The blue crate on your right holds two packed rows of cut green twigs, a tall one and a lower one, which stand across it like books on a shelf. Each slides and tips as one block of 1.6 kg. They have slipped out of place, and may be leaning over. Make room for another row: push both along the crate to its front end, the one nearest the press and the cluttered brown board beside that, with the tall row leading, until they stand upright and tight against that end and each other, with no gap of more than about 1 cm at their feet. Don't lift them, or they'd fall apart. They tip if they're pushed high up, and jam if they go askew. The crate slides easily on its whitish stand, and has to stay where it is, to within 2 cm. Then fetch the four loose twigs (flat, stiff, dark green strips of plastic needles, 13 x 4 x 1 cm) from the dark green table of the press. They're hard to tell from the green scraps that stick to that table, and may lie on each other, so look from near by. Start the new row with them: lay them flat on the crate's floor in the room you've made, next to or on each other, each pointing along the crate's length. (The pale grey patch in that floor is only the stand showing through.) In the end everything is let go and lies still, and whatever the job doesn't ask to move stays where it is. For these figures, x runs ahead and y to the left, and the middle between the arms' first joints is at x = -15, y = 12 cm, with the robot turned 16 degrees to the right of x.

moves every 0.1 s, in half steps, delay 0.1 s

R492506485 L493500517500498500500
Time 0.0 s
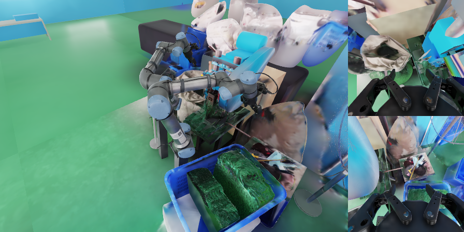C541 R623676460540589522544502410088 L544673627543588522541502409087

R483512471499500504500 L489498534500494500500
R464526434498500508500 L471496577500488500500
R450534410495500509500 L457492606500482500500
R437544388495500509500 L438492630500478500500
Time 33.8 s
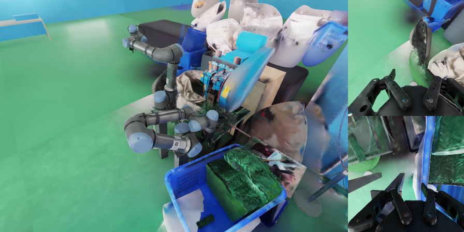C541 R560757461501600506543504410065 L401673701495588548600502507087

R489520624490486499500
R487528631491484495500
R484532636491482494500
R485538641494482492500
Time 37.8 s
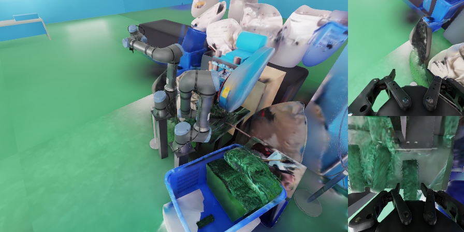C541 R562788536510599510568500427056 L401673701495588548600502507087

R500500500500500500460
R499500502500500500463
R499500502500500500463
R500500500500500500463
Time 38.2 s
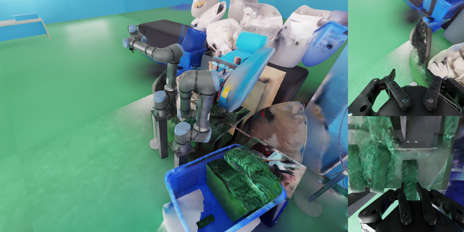C541 R562788536510599510568500427038 L401673701495588548600502507087

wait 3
R497484497
R494470492
R485438471496498501490
R478420452493498502490
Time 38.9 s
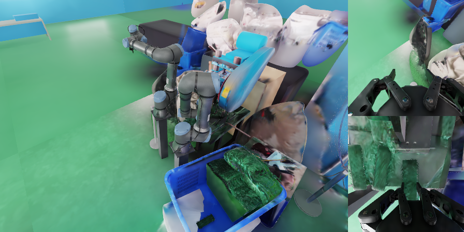C541 R561784534510599509568500427038 L401673701495588548600502507087

R471408424491496502490
R469414407493496502490
R478426384497494503490
R486434376503496505490
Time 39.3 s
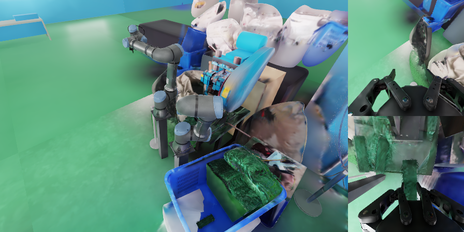C541 R556769520509600504570497429038 L401673701495588548600502507087

R499444367510496503490
R506448365514498504490
R517454368516500502490
R521456375518504503490
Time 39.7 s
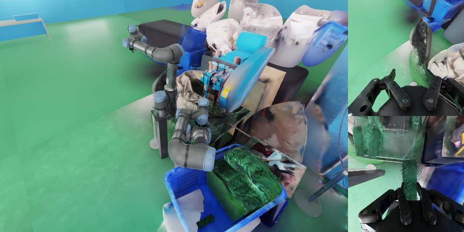C541 R556759496506599510572503430038 L401673701495588548600502507087

R524460390516506500490
R521464400515506498490
R518468410511508497490
R514470409511508497490
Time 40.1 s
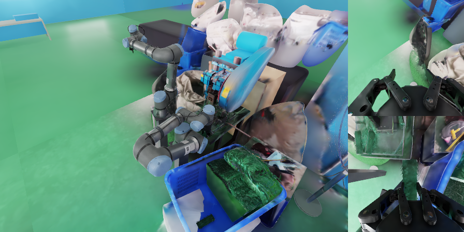C541 R560752476506598520569510429038 L401673701495588548600502507087

R508474401512510495490
R504478395512510493490
R492488386509512490490
R484494382507514489490
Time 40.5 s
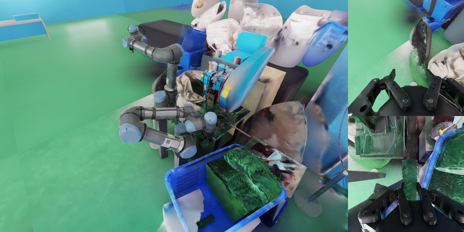C541 R561748458511596526565513425038 L401673701495588548600502507087

R477508371506514487490
R475516365506514485490
R471534362504514486490
R471544362502514486490
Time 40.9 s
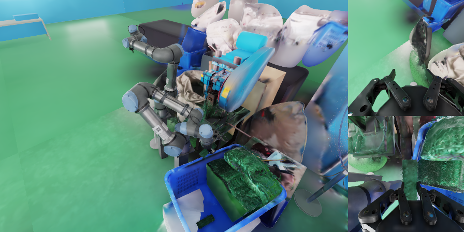C541 R557749435521594528559511420038 L401673701495588548600502507087

R474562368501512490490
R475570371500512492490
R477586380500510494490
R477594386497510495490
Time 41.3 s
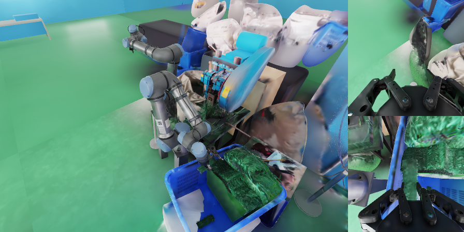C541 R551762408530592526553507415038 L401673701495588548600502507087

R476606396497510495490
R478610405497510497490
R478620413496508499490
R482624421496506501490
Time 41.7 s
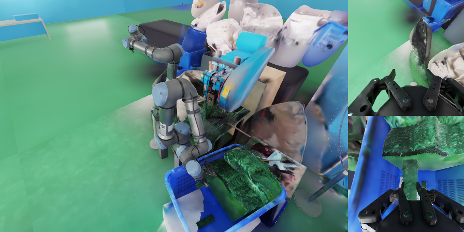C541 R547782390534591523548504412038 L401673701495588548600502507087

R486632430495506505490
R489636435494506507490
R496640445491506510490
R501642451490506514490
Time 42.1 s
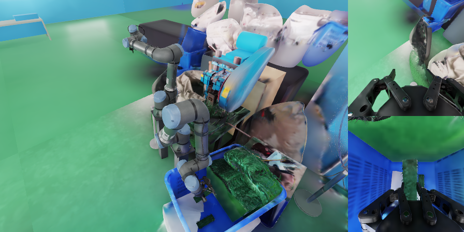C541 R545806378531593518544502410038 L401673701495588548600502507087

R508644463489504516490
R511648468489504516490
R512640480492502512490
R510632486493502511490
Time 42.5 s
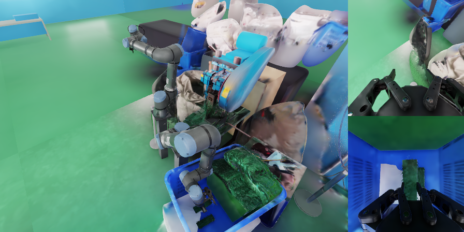C541 R547829373524597511542500409038 L401673701495588548600502507087

R506606493496500507490
R503588497
R501556498
R501540498
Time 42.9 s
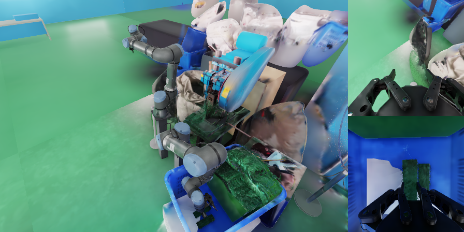C541 R548848371520598509542500409038 L401673701495588548600502507087

R500518500
R500508500
hold
hold
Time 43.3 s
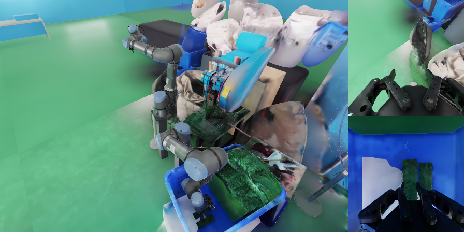C541 R548851371520598509542500409038 L401673701495588548600502507087

R500508500
R498514499
R500520500
R501518498
R501516498
R501514498
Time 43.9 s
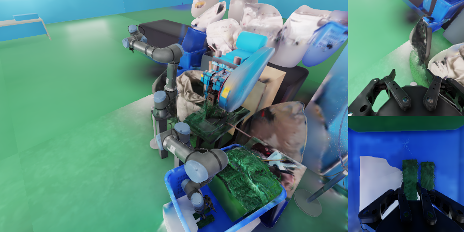C541 R548854371520598509542500409038 L401673701495588548600502507087

R498512499
R500510500
R500506500499500502515
R500502500499500502515
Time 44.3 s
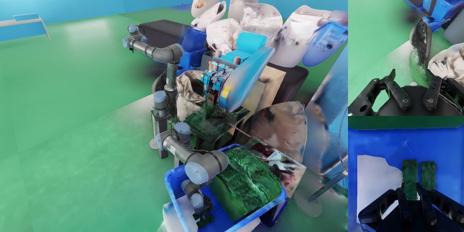C541 R548856371519598509542500409038 L401673701495588548600502507087

R500500500500500500515
R500500500500500500509
hold
hold
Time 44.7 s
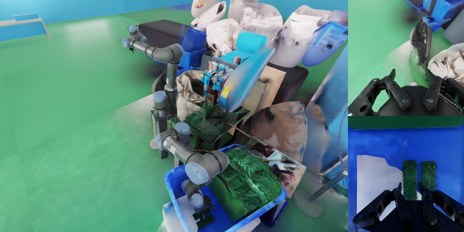C541 R548856371519598509542500409053 L401673701495588548600502507087

hold
hold
R498482499
R498464499
R496418501501500496500
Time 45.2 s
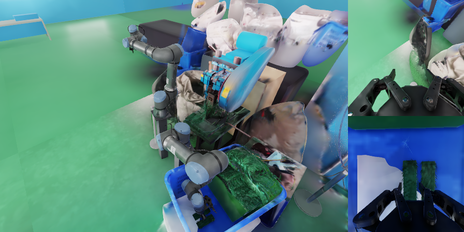C541 R548855371519598509542500409053 L401673701495588548600502507087

R493386502504500495500
R490358508505500489500
R487356511507500489500
R485354519508498488500
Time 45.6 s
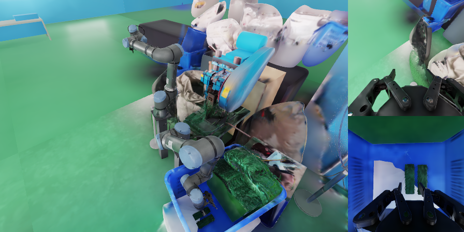C541 R546835372523597511542501409053 L401673701495588548600502507087

R485354523508498488500
R494356536506498491506
R503358544503498497506
R516364556501496504509
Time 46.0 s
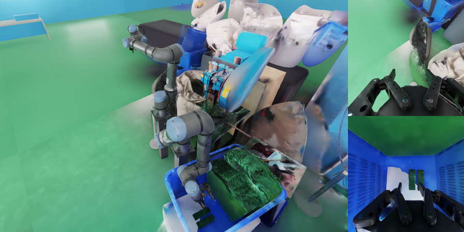C541 R544809377529594516543502410056 L401673701495588548600502507087

R522370564500496508500
R527376576499496510506
R527380582499496512500
R531390593496496514505
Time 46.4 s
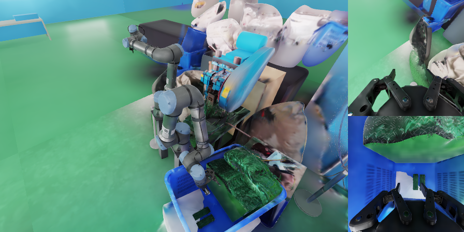C541 R548785389524596517545504411064 L401673701495588548600502507087

R531398600496496515500
R530414612494496515500
R530422618494496515500
R527440630492496514500
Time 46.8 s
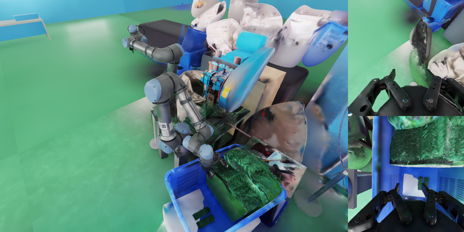C541 R554766411513598514547506412067 L401673701495588548600502507087

R526452633492496514500
R521470638492496512500
R518480640491496512500
R511492636492498508500
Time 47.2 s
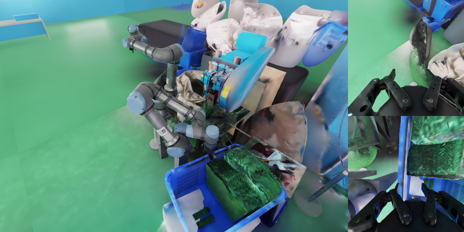C541 R558759432505599510548506413067 L401673701495588548600502507087

R508498631492498508500
R502506621493498504500
R501508620491496504500
R496512621492498500500
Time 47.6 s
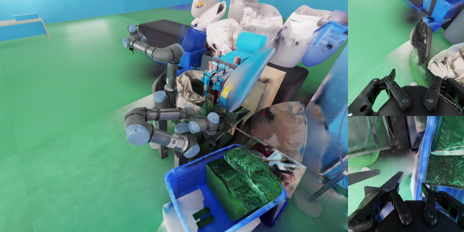C541 R560759456501600505550504413067 L401673701495588548600502507087

R494512623492498500500
R490516630495500496500
R488518636493498494500
R486522643496498491500
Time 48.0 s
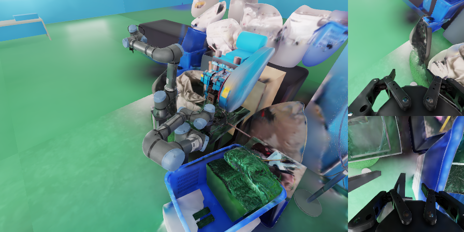C541 R559761479502600500550500414067 L401673701495588548600502507087

R486524643496498491500
R486528643501500490500
R486530643501500488500
R488532642506500485500
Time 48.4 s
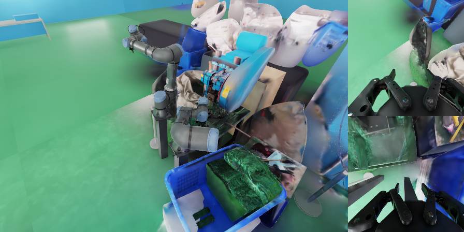C541 R556766509509600500551495414067 L401673701495588548600502507087

R488532642509498484500
R490536642513498483500
R490538644515498483500
R493540633515500483500
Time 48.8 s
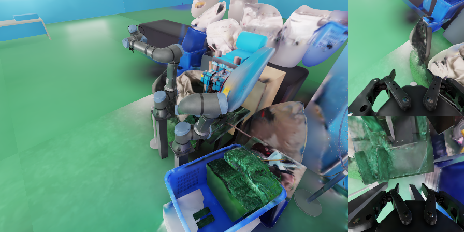C541 R554772531518598506551496414067 L401673701495588548600502507087

R493536625517500484500
R496530600514498487500
R495526586511498489500
R497516555506500493500
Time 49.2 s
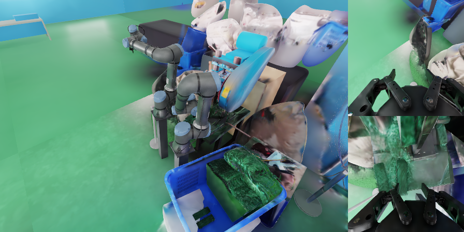C541 R553778554527595516552499414067 L401673701495588548600502507087

R496512536505500495500
R498504514
R500502508
hold
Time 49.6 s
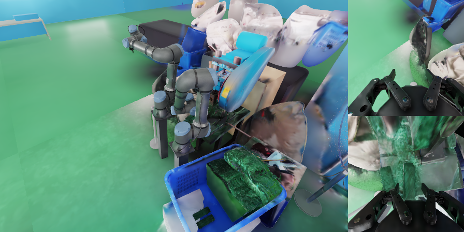C541 R552780559529594518552500414067 L401673701495588548600502507087

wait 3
R496506499
R494512498500504500500
R492518498
R493520496500506500500
R495518496
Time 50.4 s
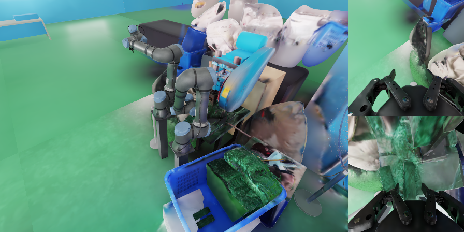C541 R552782559529594518550500413067 L401673701495588548600502507087

R497514497
R498512499
R499512498
R499512498
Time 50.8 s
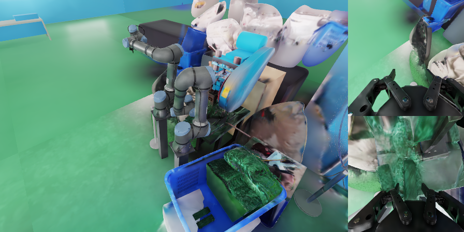C541 R551784558530594517549501413067 L401673701495588548600502507087

R501510498
R500508500
R500506500
hold
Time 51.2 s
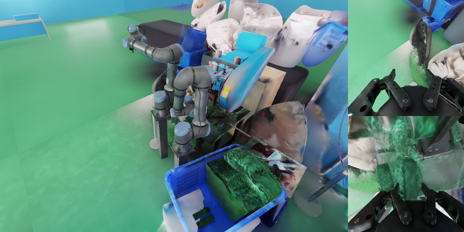C541 R551786558530594517549500413067 L401673701495588548600502507087

hold
hold
hold
R501502498500500500460
R501500498500500500460
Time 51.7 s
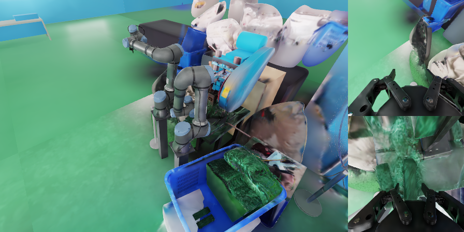C541 R551786558530594517549500413067 L401673701495588548600502507087

R500500500500500500460
R500500500500500500460
R500500500500500500468
R500500500500500500475
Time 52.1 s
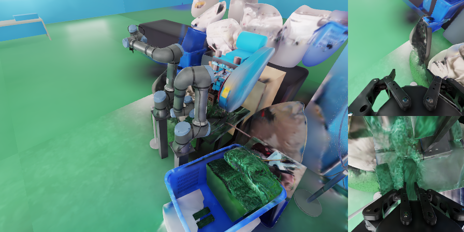C541 R551786558530594518549501413010 L401673701495588548600502507087

R499502498498500499491
hold
hold
hold
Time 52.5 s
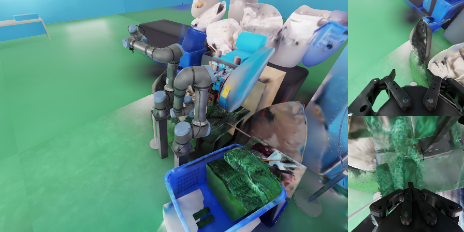C541 R551786558530594517549500413001 L401673701495588548600502507087

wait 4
R498494499
R498488499
R500480500
R499478502
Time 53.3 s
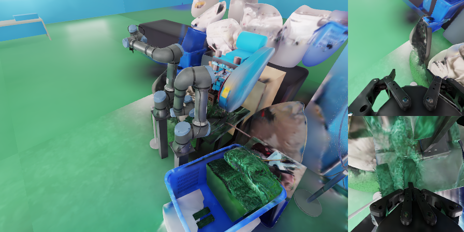C541 R551785558530594516549500413001 L401673701495588548600502507087

R499484502
R499494502
R499500502
hold
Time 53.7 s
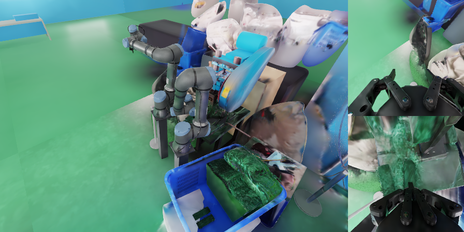C541 R551783558530594517549500413001 L401673701495588548600502507087

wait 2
R500498500500500500540
R500498500500500500540
R500500500500500500540
R500500500500500500540
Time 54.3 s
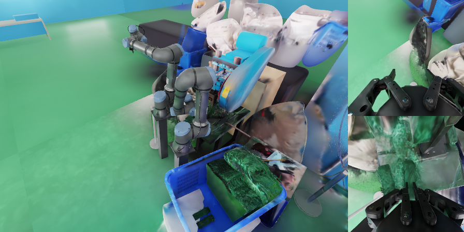C541 R551783558530594517549500413022 L401673701495588548600502507087

R500500500500500500538
R500500500500500500525
R500500500500500500513
hold
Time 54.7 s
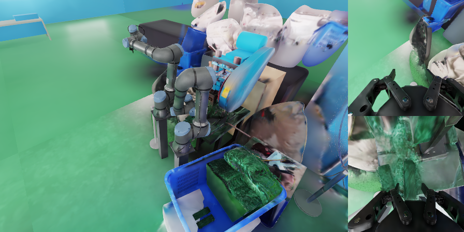C541 R551783558530594517549500413067 L401673701495588548600502507087

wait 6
R505504504499500504500
R509510505498500506500
R512514508496500507500
R511516505496500507500
